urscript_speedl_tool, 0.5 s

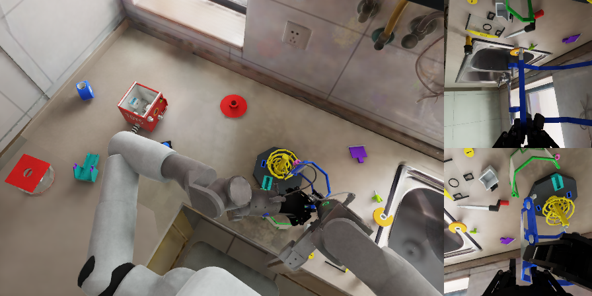R 252 735 184, 23 87 43, -74 -13 66, 18. L 219 732 166, 80 60 8, -5 -7 100, 8. Camera 1024, 0 91 41, 100 0 0

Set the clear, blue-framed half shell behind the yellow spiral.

speedl(in_tool([-0.001, 0.000, -0.002, 0.01, 0.01, 0.00]), a=5) # right
rq_move(255) # right
speedl(in_tool([-0.001, 0.000, 0.000, 0.00, 0.00, 0.00]), a=5) # left
rq_move(255) # left
